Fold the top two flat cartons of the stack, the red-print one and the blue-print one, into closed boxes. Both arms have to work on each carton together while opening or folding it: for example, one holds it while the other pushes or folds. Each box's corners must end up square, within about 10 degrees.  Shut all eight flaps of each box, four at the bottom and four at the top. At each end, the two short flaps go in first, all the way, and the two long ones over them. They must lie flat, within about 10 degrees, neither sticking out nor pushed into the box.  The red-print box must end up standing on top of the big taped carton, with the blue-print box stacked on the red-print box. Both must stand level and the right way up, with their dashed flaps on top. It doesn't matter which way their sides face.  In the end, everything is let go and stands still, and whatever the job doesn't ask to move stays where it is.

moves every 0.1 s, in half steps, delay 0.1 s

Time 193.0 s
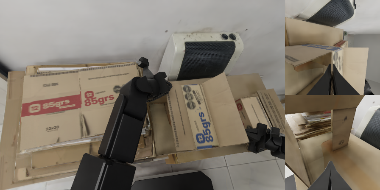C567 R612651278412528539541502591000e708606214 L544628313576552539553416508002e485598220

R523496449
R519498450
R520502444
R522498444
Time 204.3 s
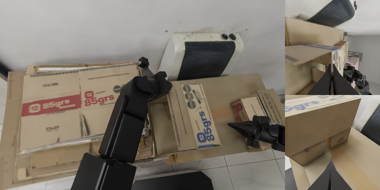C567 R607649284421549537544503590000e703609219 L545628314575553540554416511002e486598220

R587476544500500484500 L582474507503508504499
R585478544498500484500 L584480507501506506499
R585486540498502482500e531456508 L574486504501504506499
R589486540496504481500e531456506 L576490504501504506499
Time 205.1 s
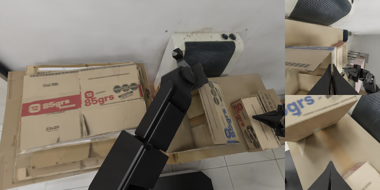C567 R632644292431566530541501591000e714594222 L571622318569561539562422510002e498597234

R515494512 L574508506497502520499
R513492512 L574512506497502522499
R513492512 L569516511495502524499
R513492512 L568520517495500525499
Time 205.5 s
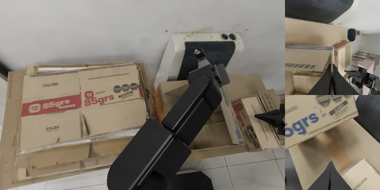C567 R634644293432566530541501591000e715593222 L586623318561570537573432510002e509595242

R513492510 L541516514496498518499
R511496506 L541522512496498518499
R508500503 L546522516497498524499
L552528521496498528499
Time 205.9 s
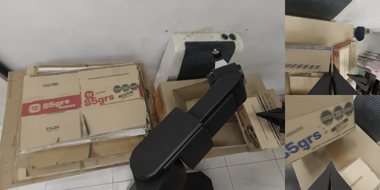C567 R635643295432566531542500591000e715592222 L597626320551579534581443512002e521590250

R489520507 L551534511495500525499
R478540511 L539532511495498524499
R470552514 L530526516497496524499
R453550508 L524524517497496522499
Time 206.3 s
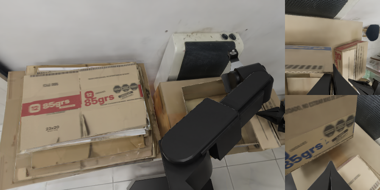C567 R636647297434568533543498590000e714593223 L608632321538587532589457512002e536585256

R459538507 L516520514498496516499
R465524503 L502510512499496508499
R464514497 L494500511
R459510492 L492494511e499482508
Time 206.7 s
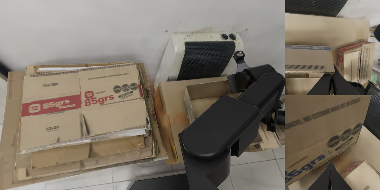C567 R632653298433567532543500590000e709598226 L613635321530590530593465513002e545582258

R463506493 L493492509e497482508
R465508491 L490490511
R467508491 L490490513
R461508491 L495494507
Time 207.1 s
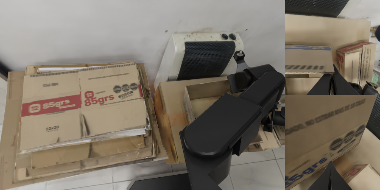C567 R629654298433567532543500590000e708599226 L613636322529591531593466513002e545581259

R461508491 L495496505
R463508489 L495496505
R469506492
R473504490
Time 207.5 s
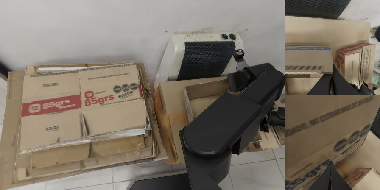C567 R627655298433567532543500590000e707600227 L612635323529591531593466514002e544580259

R475504491
R477504491
R477504491
R477504491
R481502491
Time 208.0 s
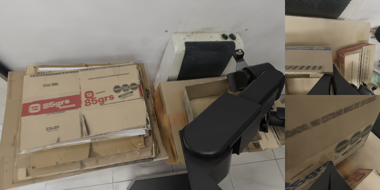C567 R626655298433567532543500590000e706601227 L612635323529591531593466514002e544580259

R489500494
R494500497
R496500497
R496500497
R496500497
R496500497
R496500497
R496500497
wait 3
L501496496500500500524
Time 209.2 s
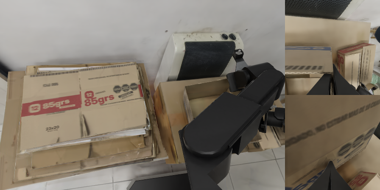C567 R624655297432567532542500591000e705602227 L612635323529591531593466514002e544580259

L501492496500500500524
L492466487502502500519
R506504501 L485438480
R506504501 L490434483504504499500
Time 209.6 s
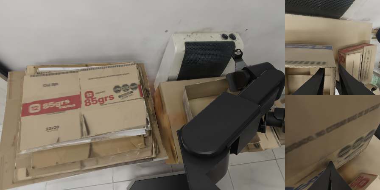C567 R623655297432566531542500591000e705602227 L609633321527591530593467517024e542579259

R514514502 L498438484504506499500
R520522503 L503448476502506498500
R524530503 L493466475510518499500
R526532503 L483486478520530501500
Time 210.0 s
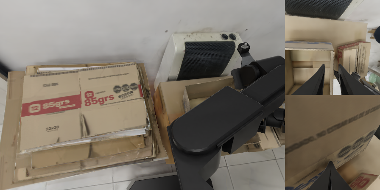C567 R624656297431566532541499591000e705602227 L607622319528590532593466514024e535575260

R526530503 L471506474522534505500
R524530503 L471510472522534505500e433500485
R524530503 L480514465520536505500e440500484
R522528503 L483512463518536504500
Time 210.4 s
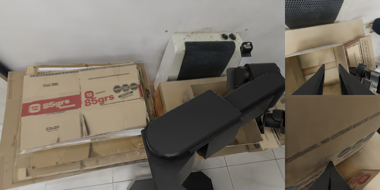C567 R627661297432566531541499591000e705602227 L601621317534586539594468488024e523574258

R522520505 L480510467520536505500
R522512505 L478510467520534505500
R524508505 L476512469520534505500
R527506508 L478512467520534505500
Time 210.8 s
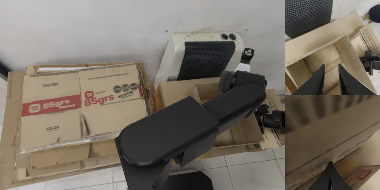C567 R629664297431566531541500591000e705602227 L597621313541581542589474462024e512573255

R533506509 L476512467520534505500
R533504509 L478512467518534504500
R538484503501504496500 L476524469517532506500
R543464498501506494500 L479534473518530504500
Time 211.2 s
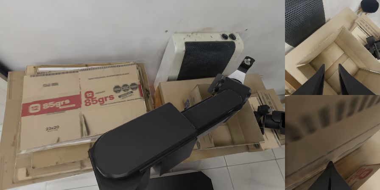C567 R630664297431566530541501591000e706602227 L592623309549576543578484439024e503572251

R543448492501506494500 L480542471516528504500
R537440493501506494500 L477546475513526506500
R529438494503504496500 L475552472511526506500
R527438492503504496500 L471554476513526506500
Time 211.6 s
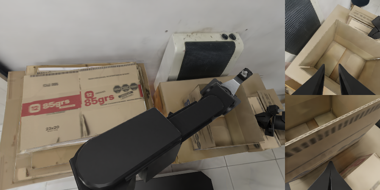C567 R634657294434568531543501590000e711598223 L589626305557571542563495422024e497571248

R520434485 L474544482505512505500
R509426479 L483534488
R499428478502500498500 L499520490
R502450488e516486484 L504518488
